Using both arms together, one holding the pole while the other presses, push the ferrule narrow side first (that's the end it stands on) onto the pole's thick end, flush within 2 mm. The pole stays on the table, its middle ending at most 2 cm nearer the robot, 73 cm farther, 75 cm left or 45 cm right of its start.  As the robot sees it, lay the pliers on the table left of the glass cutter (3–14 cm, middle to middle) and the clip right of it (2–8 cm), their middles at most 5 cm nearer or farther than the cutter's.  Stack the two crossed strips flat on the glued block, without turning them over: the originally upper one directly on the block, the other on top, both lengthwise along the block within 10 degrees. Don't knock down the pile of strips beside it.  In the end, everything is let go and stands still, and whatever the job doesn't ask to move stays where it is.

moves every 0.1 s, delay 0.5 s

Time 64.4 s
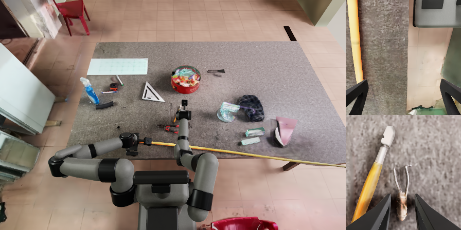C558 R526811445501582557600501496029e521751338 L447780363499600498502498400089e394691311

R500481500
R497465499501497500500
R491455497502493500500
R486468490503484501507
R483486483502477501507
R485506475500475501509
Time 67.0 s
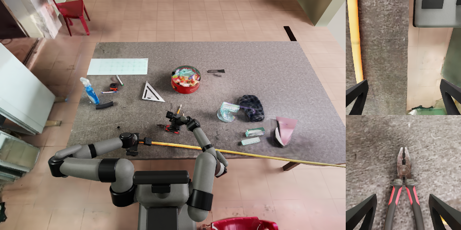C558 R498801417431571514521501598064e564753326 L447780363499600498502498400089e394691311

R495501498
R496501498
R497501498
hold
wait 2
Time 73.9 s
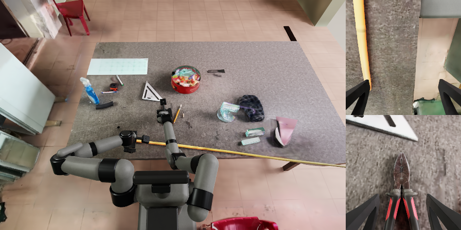C558 R488800447486570570598500520057e514753334 L438783373488599499500499400080e396693315

R496493491500482499500 L471510552502506515492
R498494492500485499500 L478511544501506512490
R498495493500486499500 L482513538501505510494
R498495496500489499500 L489520524500503507495
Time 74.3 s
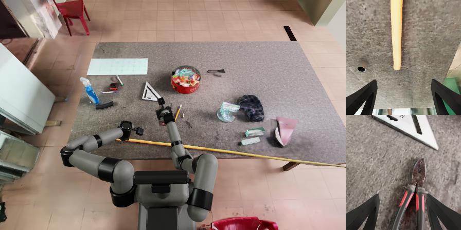C558 R485795441466571562588501547057e524756332 L422788394466594503493500400061e402697325

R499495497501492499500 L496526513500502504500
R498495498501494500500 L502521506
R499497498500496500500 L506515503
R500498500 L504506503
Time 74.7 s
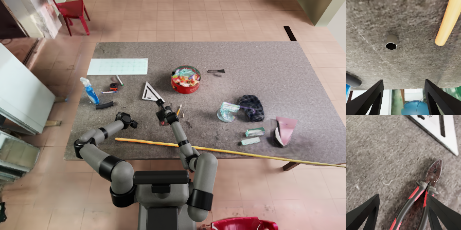C558 R482794437453571552575502566057e534756333 L408790413449585509486501401047e410703334

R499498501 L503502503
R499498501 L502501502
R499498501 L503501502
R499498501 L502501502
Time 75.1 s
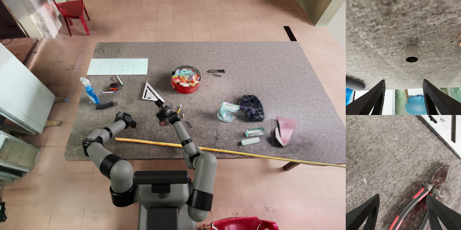C558 R482793436449571548569501573057e538755334 L407798416446584508485500401046e414708338

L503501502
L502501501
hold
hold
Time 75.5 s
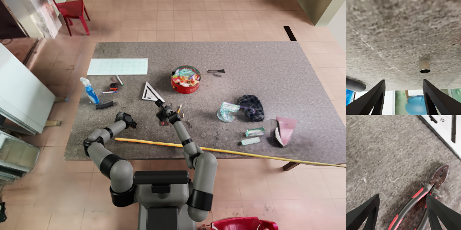C558 R482792436449571548568500573057e538755334 L407798416446584509485500401046e414709338

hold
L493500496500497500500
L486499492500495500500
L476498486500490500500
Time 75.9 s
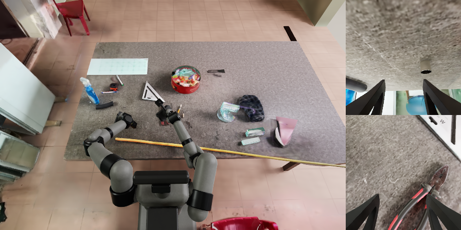C558 R482792436449571548568500573057e538755335 L407799416446584509484501401046e414709338

L468498481500487499500
L468500482499489500500
L474503484499492500500
L484505488499495500500
L489505491499497500500
L493502495
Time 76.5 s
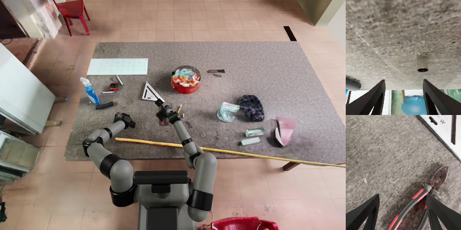C558 R482792436449571548568500573057e538755335 L401798414446584505493502400046e413709337

L496501497
L496500497
L496500497
L496500497
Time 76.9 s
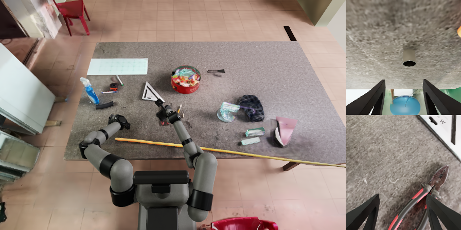C558 R482792436449571548568500573057e538755335 L396800410445584501498501400046e411709335

L497500497
L497500498
L498500499
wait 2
L498508499
L496517498
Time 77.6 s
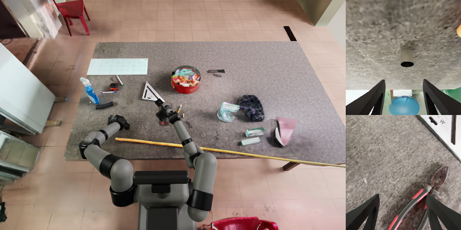C558 R482792436449571548568500573057e538754335 L395800409445584501499500400046e410709335

L499524497
L504525499
L510518504
L509512504
L506506504
L504504503
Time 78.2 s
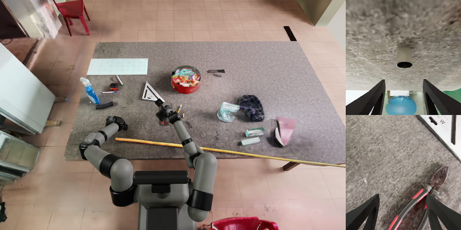C558 R482792436449571548568500573057e538754335 L390804407445583499503500400046e411712335

L505502504501502500460
L506501504500502499460
L506501504500501500469
L505500503500501500481
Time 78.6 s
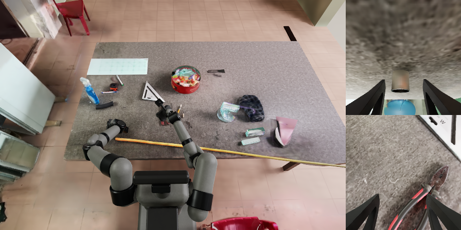C558 R482792436449571548568500573057e538754335 L391810407445584499503500400046e412715335

L506501502500502500481
L503500501500501500481
hold
hold
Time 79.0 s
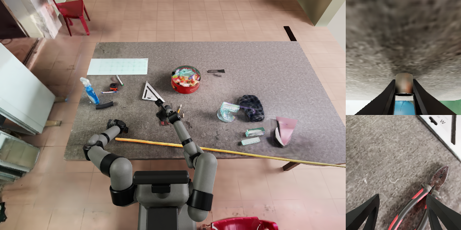C558 R482792436449571548568500573057e538754335 L391810407445584499503501400021e412716335

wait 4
R493500494500497500500 L501492500500501497490
R486501488500495500500 L501483500500501494490
R474502477500490500500 L500481497499501488490
R467503470500487500500 L490479495499500485490
R459506461499484500500 L488485492499501480490
R454507457499482500500 L491491489499502477490
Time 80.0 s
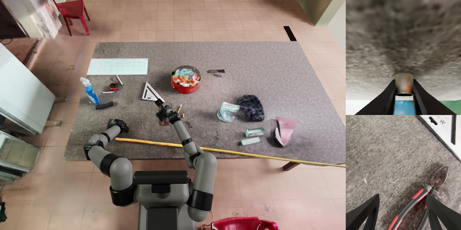C558 R481792436448571547568501574057e539755334 L393810408446584500501501400021e411715335

R451505455499481501494 L493496486499502476490
R451504456499481500494 L495502483498502475490
R454503459500482500495 L496505483497502476490
R455500462500483500500 L492504484497501478490
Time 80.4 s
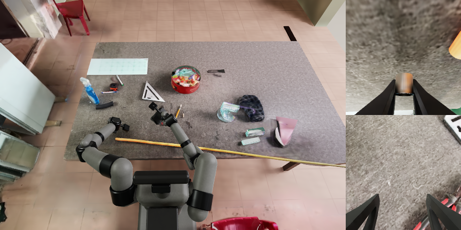C558 R468792425441571538554500584057e539755333 L395805407467594500497499400021e406710330

R461502467500486500500 L495503486498501481490
R464502471500487500500 L497503487498501483490
R474507480500491500500 L499503489498501486490
R481511486501493500500 L498503491498500489490
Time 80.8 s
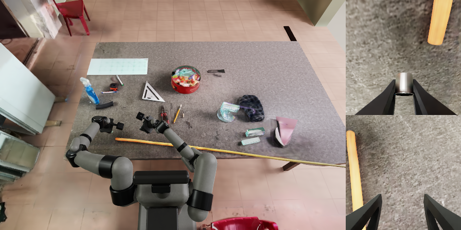C558 R448793406432571519528501596051e538755333 L396803403503600500490500401021e400708325

R491512493501497500500 L506503495499501492490
R497511496 L507502498499501494490
R499506499 L504500500499500497490
R499502499 L501499501
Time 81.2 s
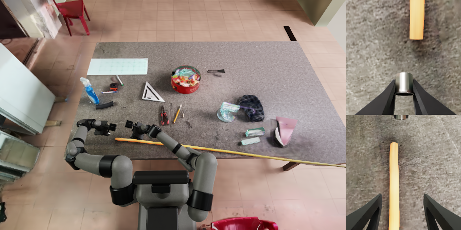C558 R434795394430571506510502599050e534754334 L392803398525597498489501401021e399712324

hold
hold
hold
hold
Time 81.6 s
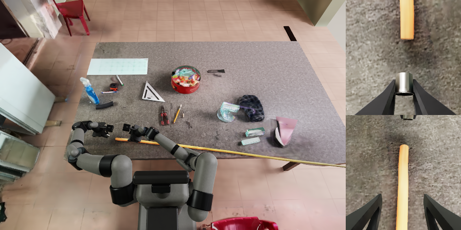C558 R432799392430571504507501600050e533754333 L394804397533594496487500401021e400715325

hold
hold
hold
hold
